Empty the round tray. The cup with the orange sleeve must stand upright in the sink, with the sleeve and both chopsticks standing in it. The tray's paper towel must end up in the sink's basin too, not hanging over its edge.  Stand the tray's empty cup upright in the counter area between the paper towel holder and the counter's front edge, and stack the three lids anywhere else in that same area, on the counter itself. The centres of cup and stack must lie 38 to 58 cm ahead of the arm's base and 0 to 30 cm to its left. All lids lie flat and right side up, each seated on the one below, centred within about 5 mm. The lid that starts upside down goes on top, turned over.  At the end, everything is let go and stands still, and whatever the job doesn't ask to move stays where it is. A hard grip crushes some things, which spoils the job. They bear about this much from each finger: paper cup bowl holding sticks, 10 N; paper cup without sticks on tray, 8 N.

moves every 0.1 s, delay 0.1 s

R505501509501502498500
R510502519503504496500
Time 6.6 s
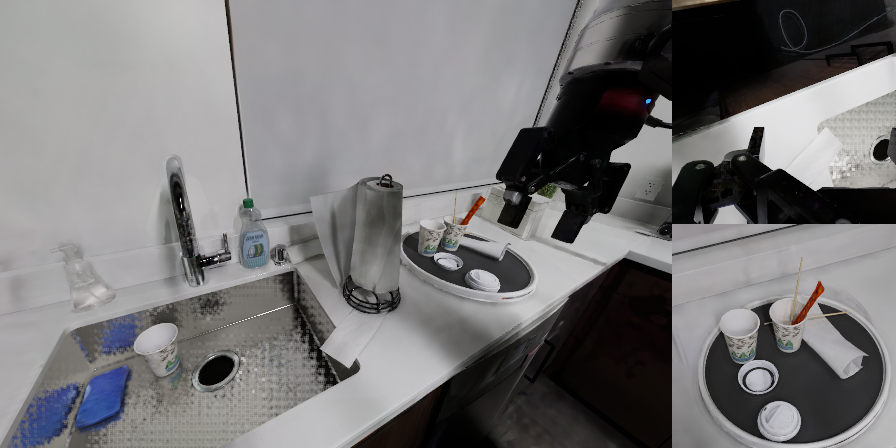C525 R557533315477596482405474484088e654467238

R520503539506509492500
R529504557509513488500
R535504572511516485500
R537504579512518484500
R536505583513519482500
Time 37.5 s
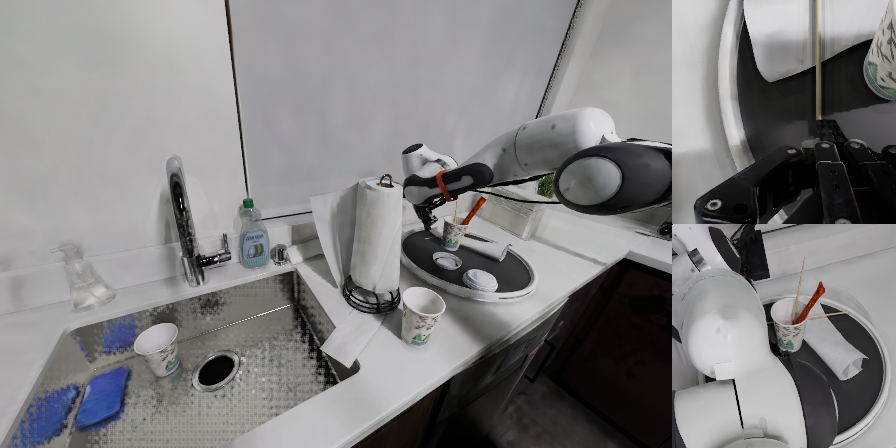C525 R595601467540589520526510404008e613516344

R487445462498501513527
R497433447497502518540
R508429436497503521540
R532438428496505524540
R551450423497506525539
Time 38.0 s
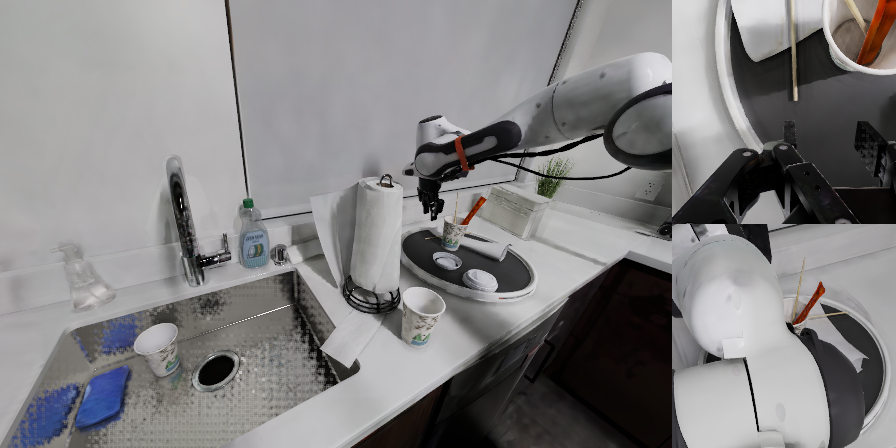C525 R591582458523596517520512403053e619497336

R566464421497507525530
R573476418497508524522
R575484421497509525513
R575484428499510526500
R575493455500509530500
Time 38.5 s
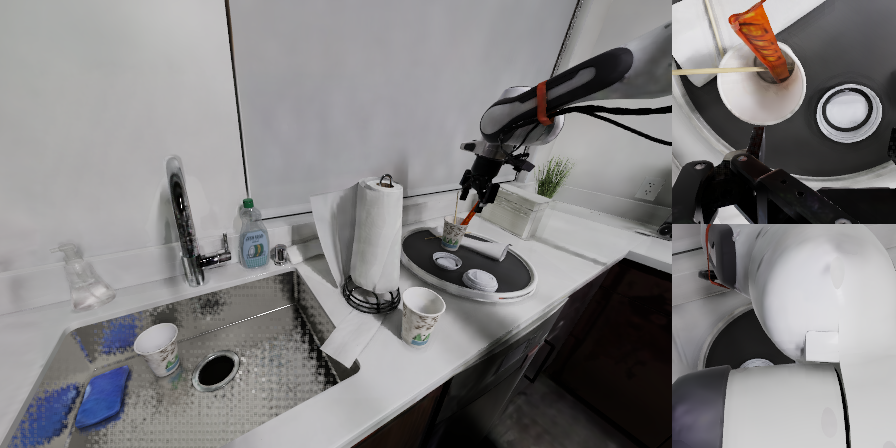C525 R614567437490599510506510401088e637473317

R576502480500508533500
R565518514500506533500
R554532540499503532500
R525540556498499530500
R503544566497496529500
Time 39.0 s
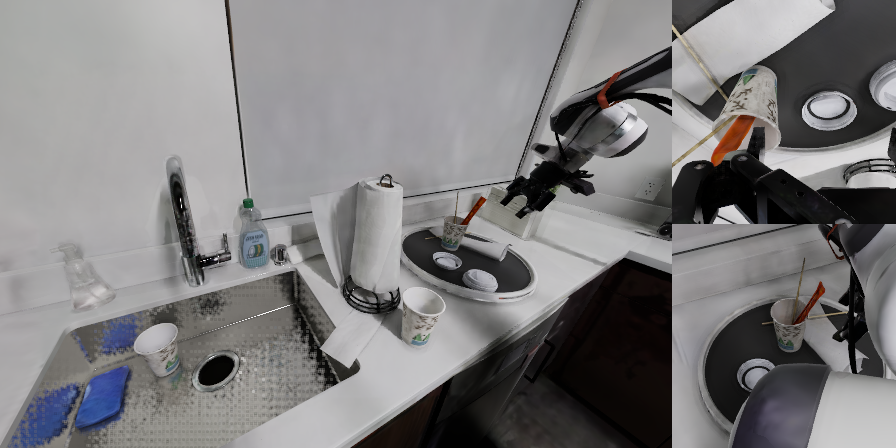C525 R640569433452587511492508401088e649473314

R478542561496493526500
R462537555496491524500
R461528544497491519500
R467519535498492515500
R482510524499495510500
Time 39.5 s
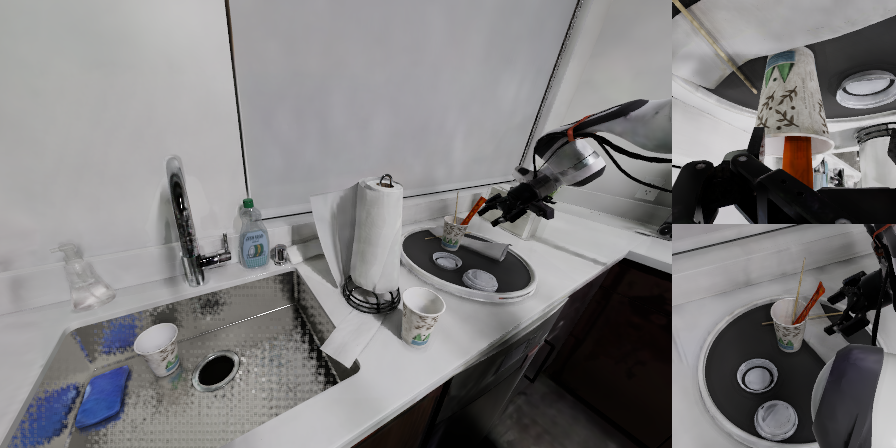C525 R631583449427569502499501400088e659496336

R494503516499498505500
R500500510
R501498506
R501498503
hold
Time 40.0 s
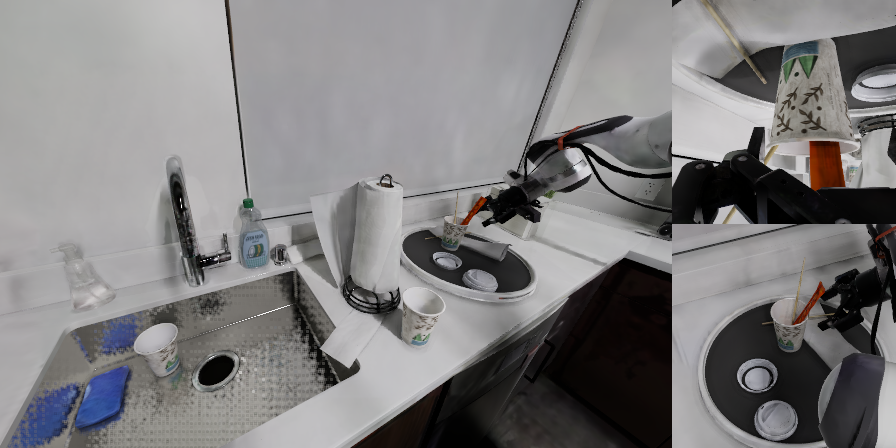C525 R628585454423564499502502400088e661506342

hold
R500502500
R500502500
hold
hold
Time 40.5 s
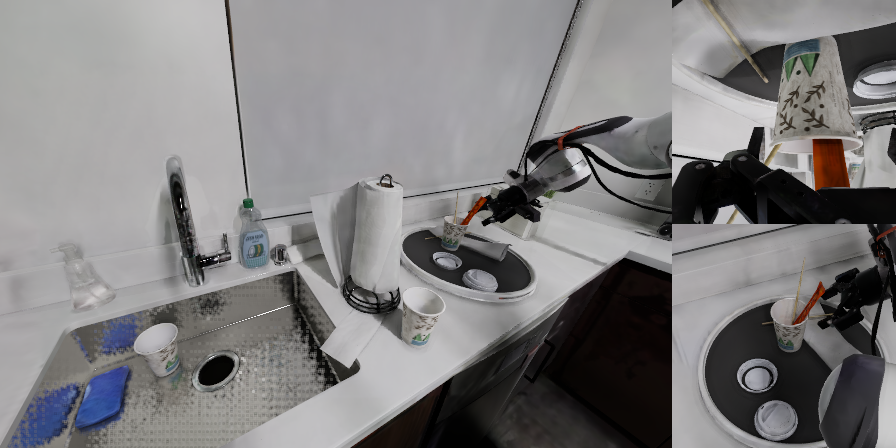C525 R628585455423563499501500400088e661507342

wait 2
R494500496
R488499494
R483498492
R480497490
R486497490
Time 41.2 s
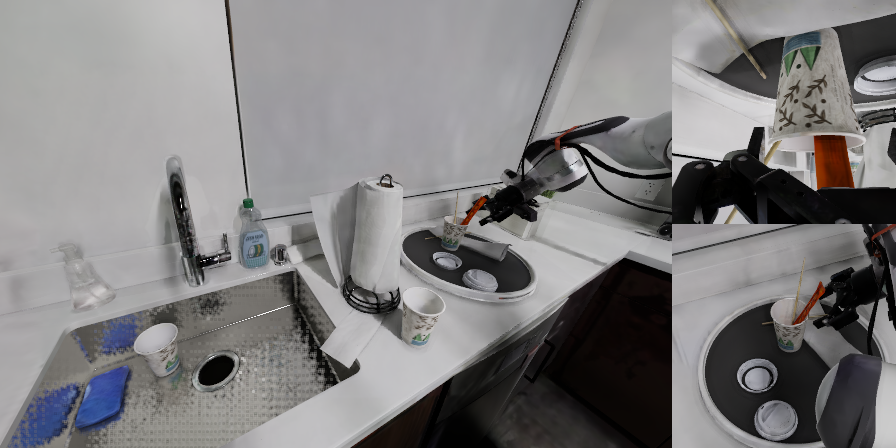C525 R625584454422563498503500400088e660507342

R493497492
R499497494
R502498495
R502498495
R502499495
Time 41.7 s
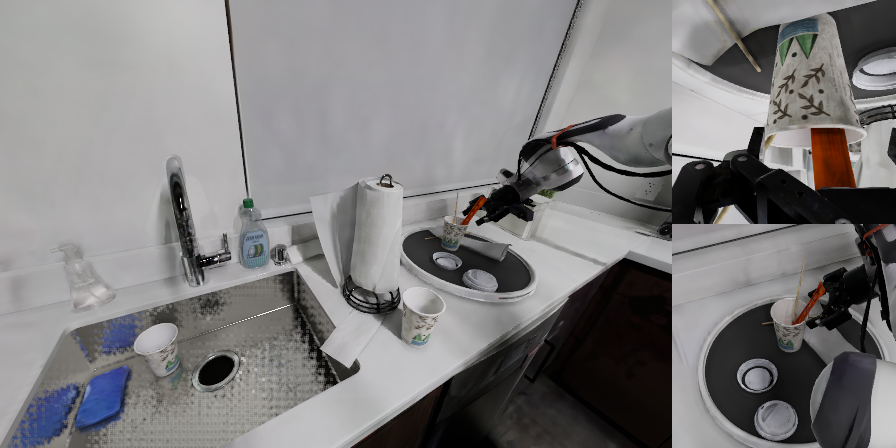C525 R622584454423563497503499400088e659505342

R501499494
R500501492
R500504493
R499505495
R499505498
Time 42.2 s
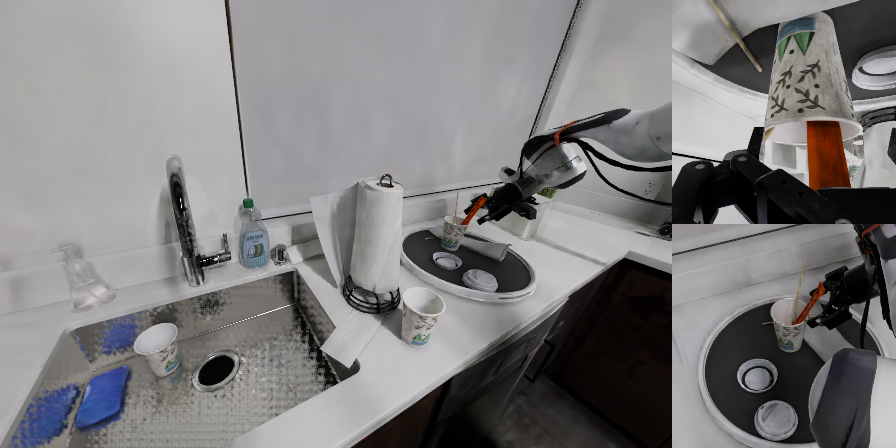C525 R623583452424565499501500400088e658502340

R499503500
hold
R500499502
R500499503
R500499502
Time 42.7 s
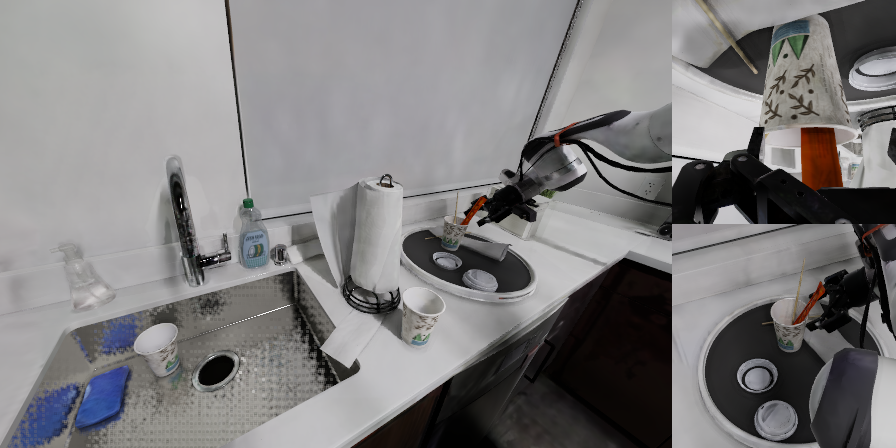C525 R622584452423564499501499400088e659502340

R500499502
R500500502
R500500502
R500500502
R500500502
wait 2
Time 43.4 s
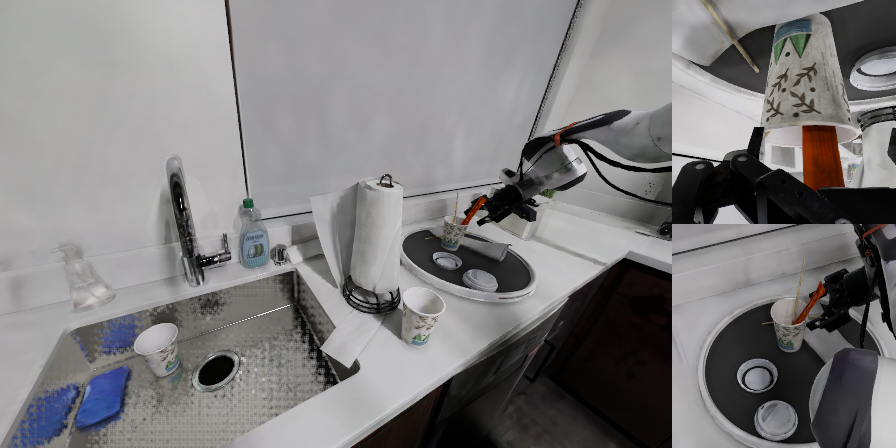C525 R622583452423564499501500400088e659502340

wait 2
R499510504
R499518508
R493527510
R487533511
R480534509
R475531507
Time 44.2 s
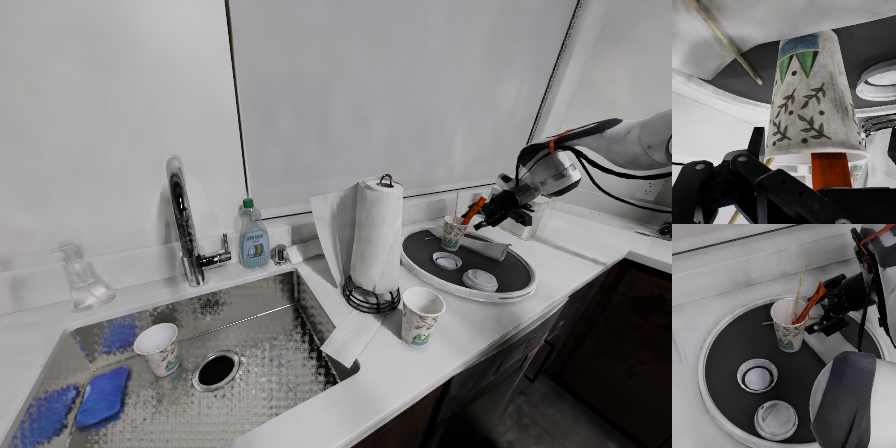C525 R621590453423563499501499400088e658506342

R476524504
R478517502
R486509501
R492504501
R497502500
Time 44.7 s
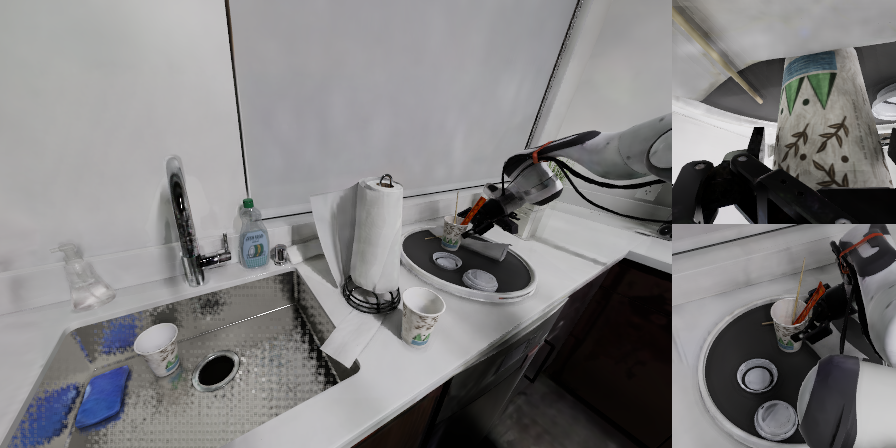C525 R613598454423564498502499400088e655510345

hold
R498501500
R498501499
R498501499
R498501499
R498500498
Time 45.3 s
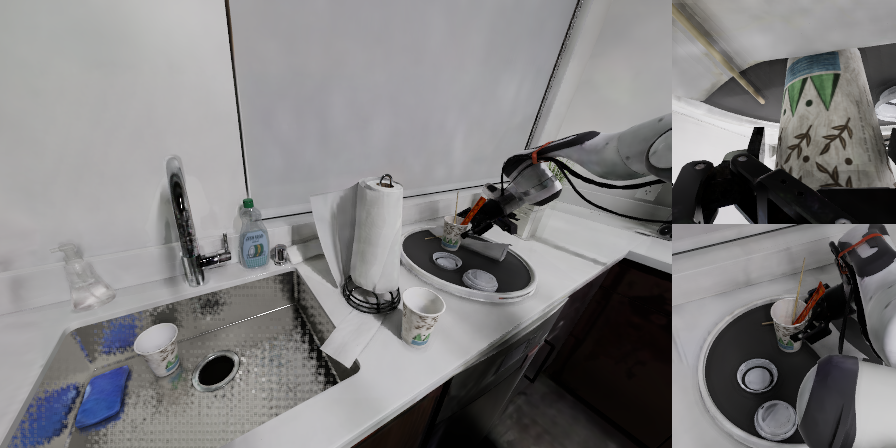C525 R613598455423564499502500400088e655510345

hold
hold
R502498499
R502498499
R502498499
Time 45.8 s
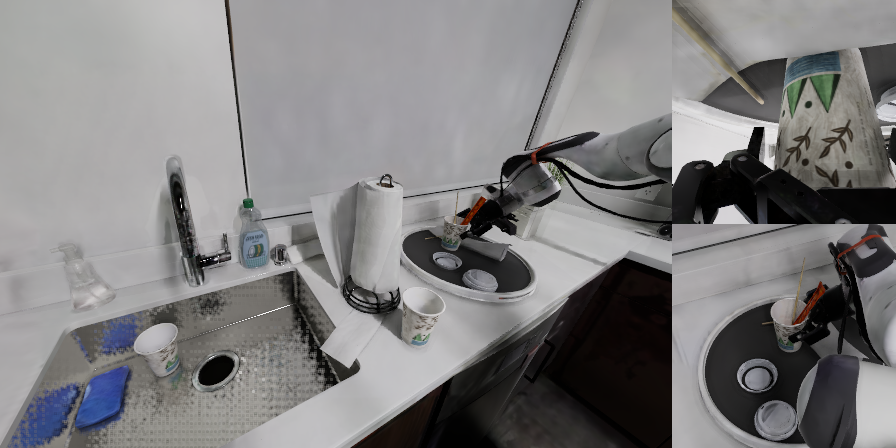C525 R613598455423564499502500400088e655510345

hold
hold
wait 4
R500499499499500500490
R500500499499500500490
R500500499499500500493
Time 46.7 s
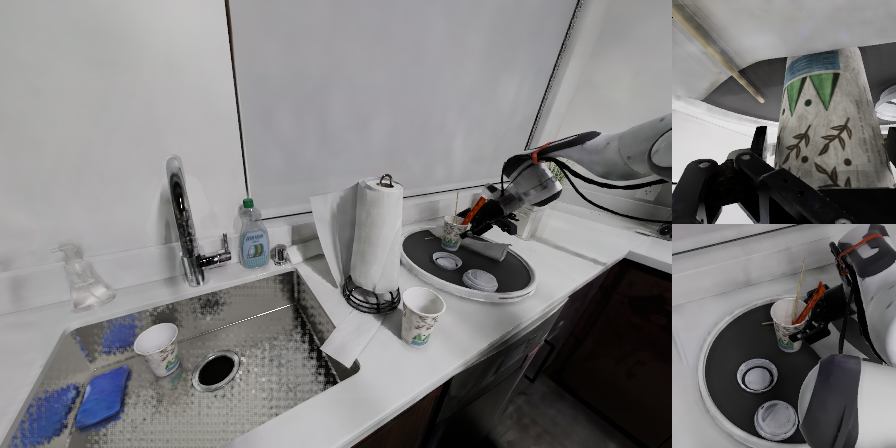C525 R613598455423564499501500400081e656509344

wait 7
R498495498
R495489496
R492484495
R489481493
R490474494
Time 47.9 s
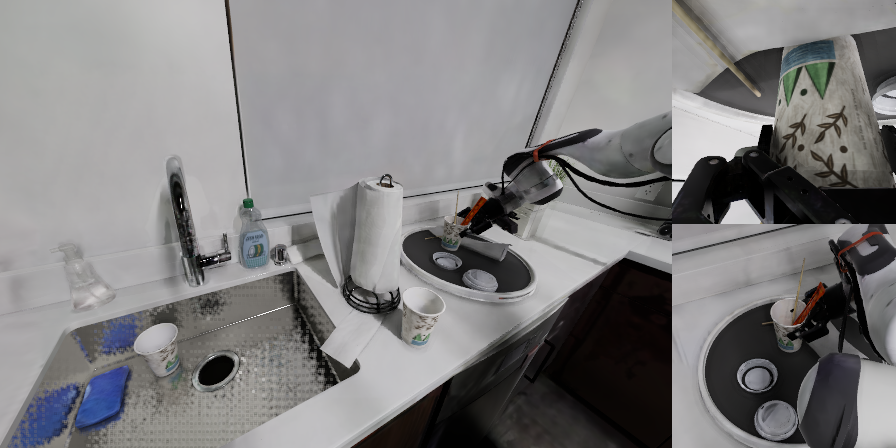C525 R612596454423564498502500400077e655507344

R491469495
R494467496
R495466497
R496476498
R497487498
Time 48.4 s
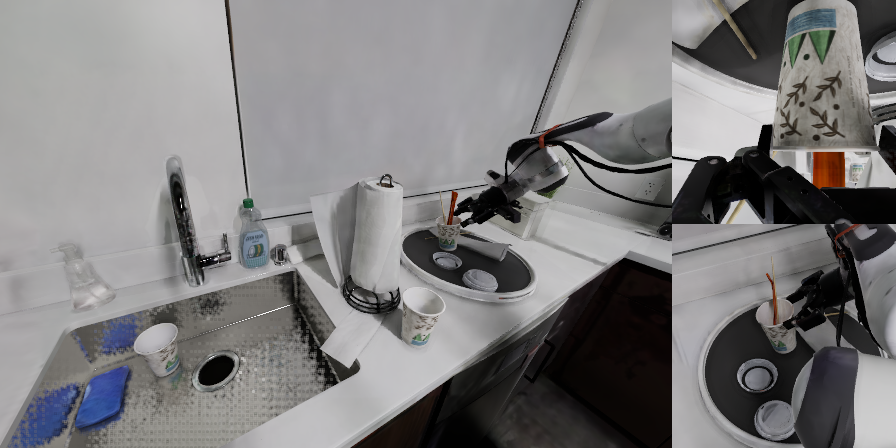C525 R610585452423564498502500400077e654501341

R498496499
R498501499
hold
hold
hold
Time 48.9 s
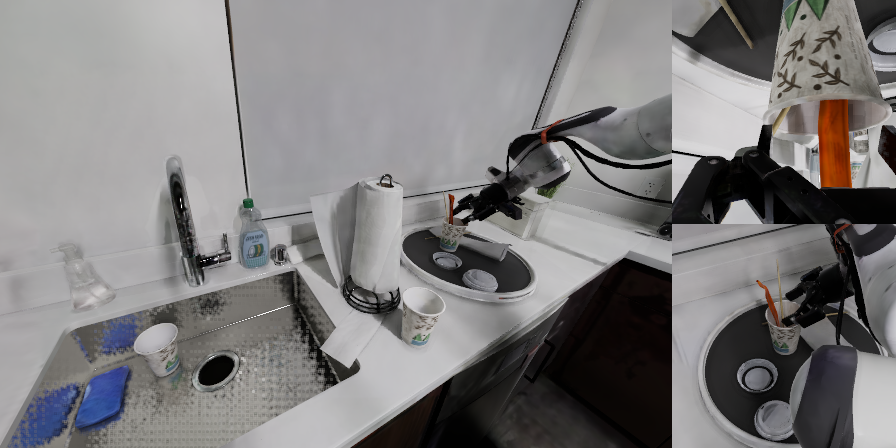C525 R610583452423564498502499400077e654500340

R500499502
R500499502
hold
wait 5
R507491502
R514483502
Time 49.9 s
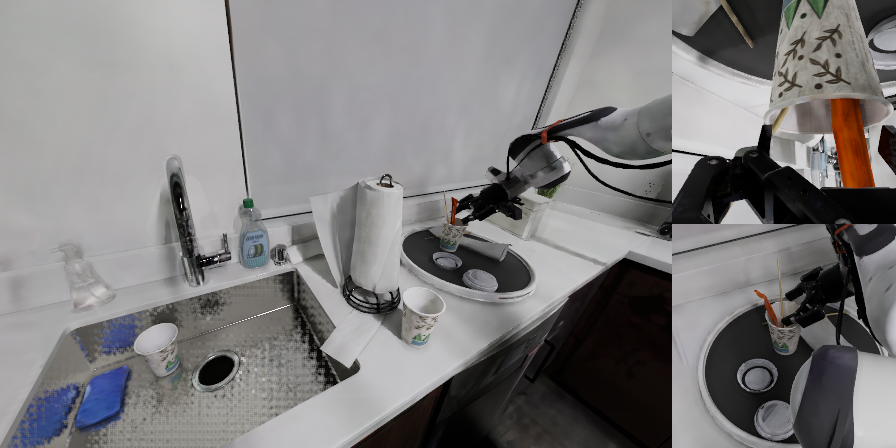C525 R610582452423564498502499400077e654499340

R523475506502499497460
R530470509504498495460
R532478520509495483460
R533489529514493473460
R532505538518492465467
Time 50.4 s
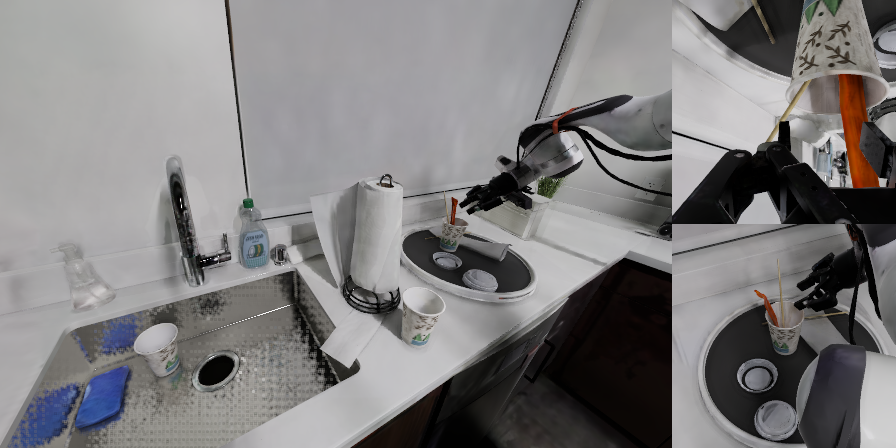C525 R619574456427569503501506400050e655498339

R530518545521492460476
R535538547518493458486
R541554546515494458495
R542561542512496461500
R540564540509497464500
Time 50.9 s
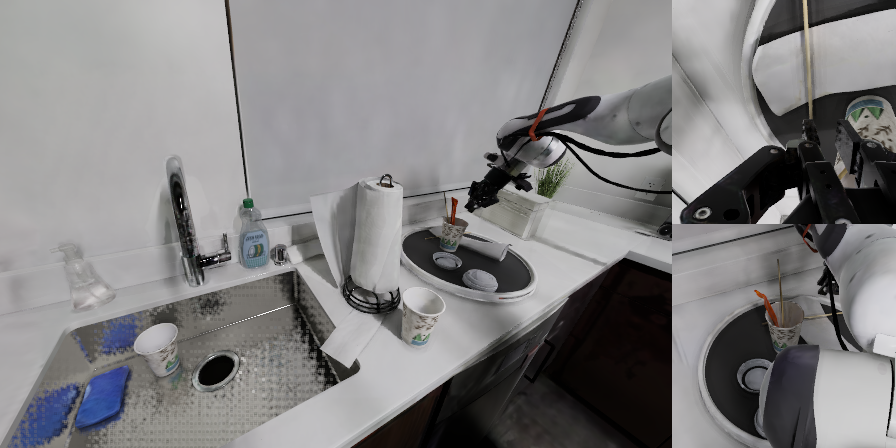C525 R632581470466592518514524404021e646499341

R528555532505498471500
R516544526502498476500
R507526520501498484500
R503513516501499489500
R502506512502499493500
